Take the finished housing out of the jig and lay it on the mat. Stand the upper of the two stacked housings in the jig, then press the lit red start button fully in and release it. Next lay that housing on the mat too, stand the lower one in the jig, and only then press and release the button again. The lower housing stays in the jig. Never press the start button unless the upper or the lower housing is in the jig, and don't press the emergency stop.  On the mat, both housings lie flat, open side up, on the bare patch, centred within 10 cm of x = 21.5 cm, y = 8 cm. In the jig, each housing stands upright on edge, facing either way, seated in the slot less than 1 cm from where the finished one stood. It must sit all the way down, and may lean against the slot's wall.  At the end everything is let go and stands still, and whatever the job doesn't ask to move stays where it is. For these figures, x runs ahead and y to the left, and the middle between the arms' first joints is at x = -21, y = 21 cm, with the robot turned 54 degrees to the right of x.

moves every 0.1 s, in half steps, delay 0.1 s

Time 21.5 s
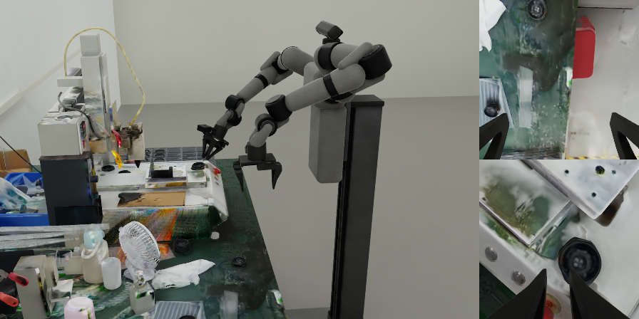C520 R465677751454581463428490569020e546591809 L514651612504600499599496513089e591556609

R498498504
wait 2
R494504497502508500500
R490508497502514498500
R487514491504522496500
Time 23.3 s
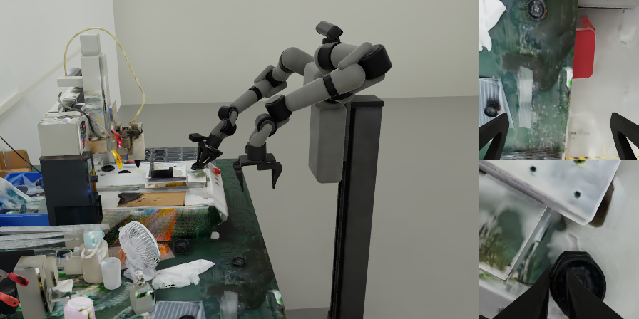C520 R459686749449583479445487583012e539605804 L514651612504600499599496513089e591556609

R502504498
Re504512500
R502504500e506510501
R506504501
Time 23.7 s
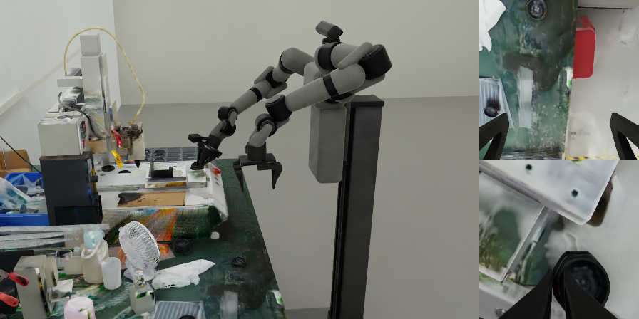C520 R457686750448583480446486583010e540605804 L514651612504600499599496513089e591556609

R509504495
R500498496
hold
hold
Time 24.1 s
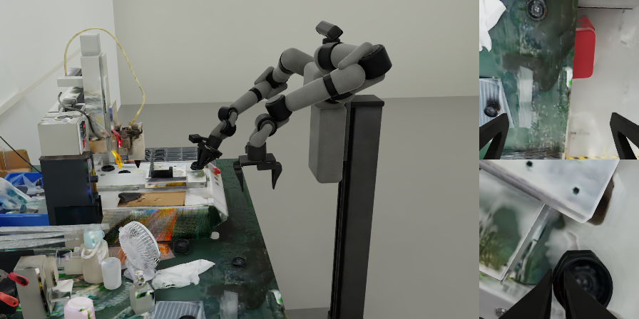C520 R458686750449584480446487583010e540606804 L514651612504600499599496513089e591556609

hold
hold
hold
R500500500500500500490
R500500500500500500490
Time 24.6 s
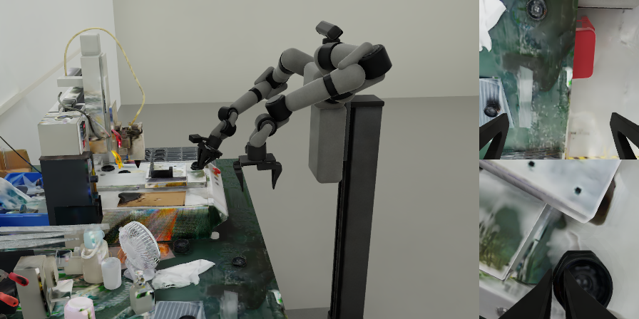C520 R459686749449584479445487583008e540606804 L514651612504600499599496513089e591556609

R500502500500500500492
R500500500500500500492
R500500500500500500492
R502482500
R504464500
R502444502
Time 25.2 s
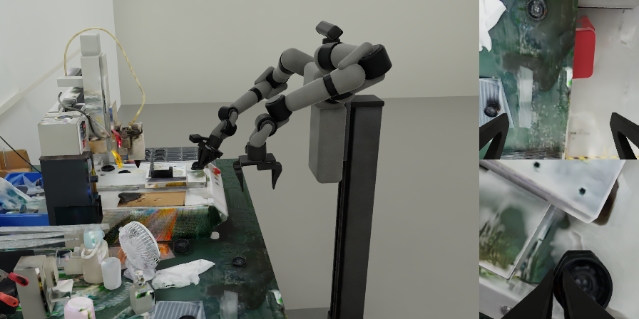C520 R461683748451584478444489582008e540603805 L514651612504600499599496513089e591556609

R497432508
R493452507
R493480505
R495496506
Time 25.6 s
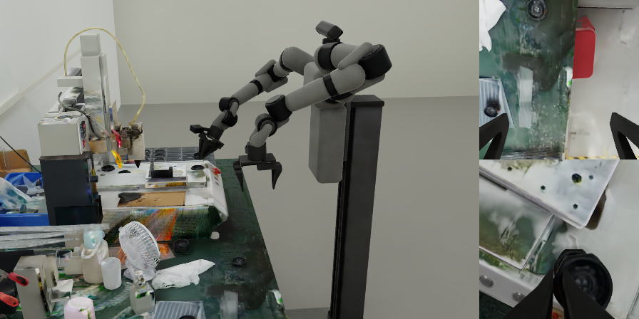C520 R460676748450583478444488582008e541599806 L514651612504600499599496513089e591556609

R497498506
R498498504
R497498506
R498498504
hold
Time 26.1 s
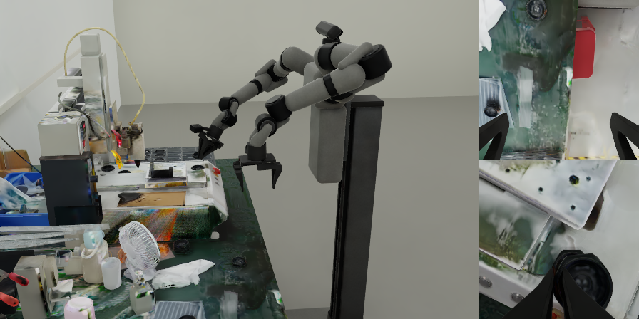C520 R460676749449584478445488583008e541599806 L514651612504600499599496513089e591556609

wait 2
R491492489488504497492
R484484478479506494492
R473472471469510493492
R469468467465510490492
R468468463463510488492
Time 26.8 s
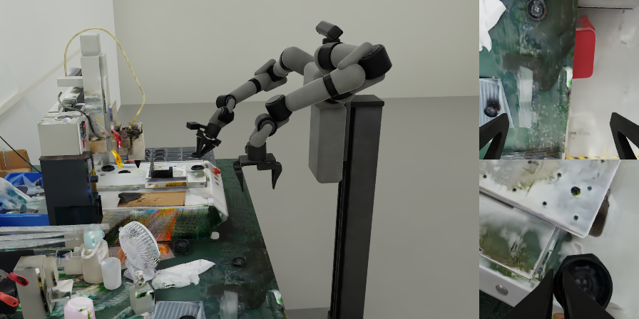C520 R457672744454582467450507586008e540599805 L514651612504600499599496513089e591556609

R467468465463512490492
R470468463463512490492
R472470463463510488492
R470472463463510488492
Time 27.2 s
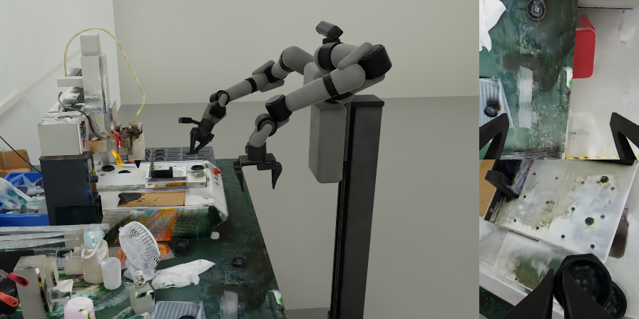C520 R451666737457574448460536585008e537601804 L514651612504600499599496513089e591556609

R468472463465512490492e481502486
R470478463465512488493e482504484
R467478465463510490493
R465480466463510490493
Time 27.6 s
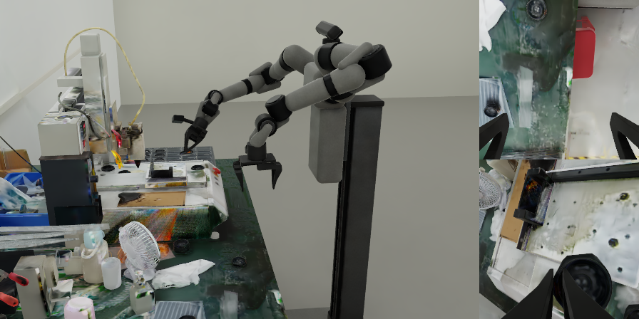C520 R445662731458563435471558576008e534604801 L514651612504600499599496513089e591556609

R467484467463512490493
R469494465463512488493
R469500465461510488493
R467498467461512488493
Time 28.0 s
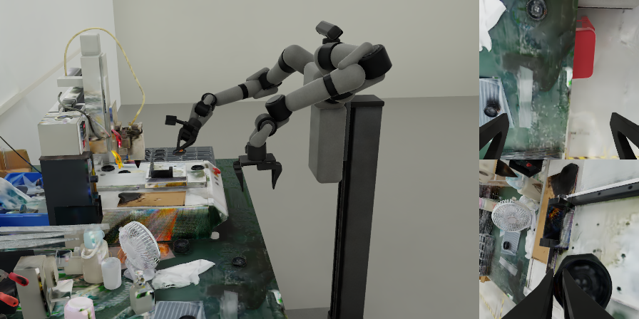C520 R438660725457549424482578560008e531610796 L514651612504600499599496513089e591556609

R469498467461512486493
R471498465463510486493
R469498467463510488493
R469496465461510488493
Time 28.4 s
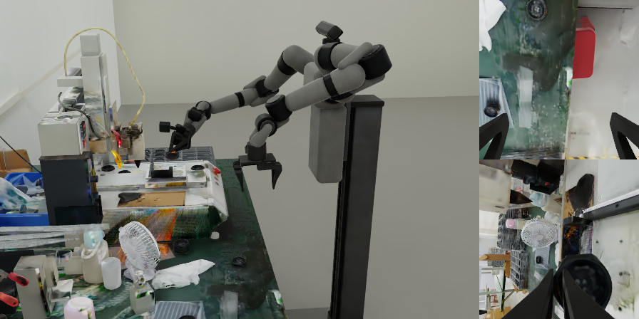C520 R432659719454533418494591540008e527616790 L514651612504600499599496513089e591556609

R469496465461510488493
R471498465463510488493
R473496467467510489493
R484496478479506494493
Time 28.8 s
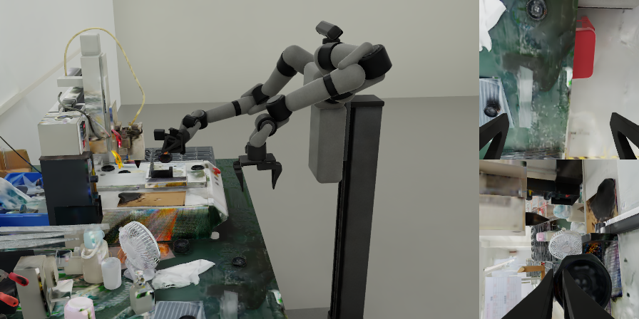C520 R427659714451519415503598520008e525621784 L514651612504600499599496513089e591556609

R492500479488502497493
R496502479494502499493
R496502479e502522484
R498502482496502500493e504524484
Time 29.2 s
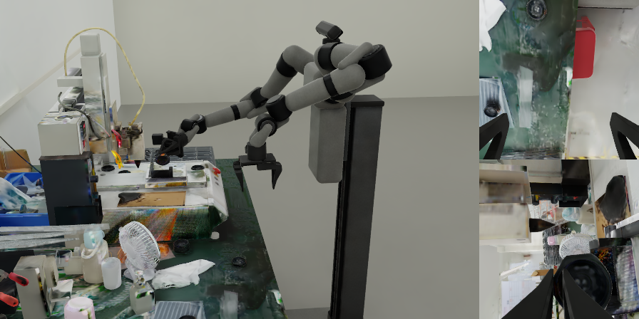C520 R425659711449515415505599515008e524623781 L514651612504600499599496513089e591556609

R502504482
R504504482
R502504484
R500502484498500500493
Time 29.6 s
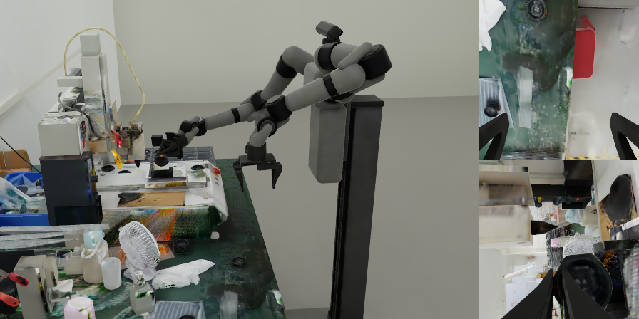C520 R425659709449514415505599513008e524626779 L514651612504600499599496513089e591556609

R499504486
R499502490e503514488
R500504496e503512492
R502506498
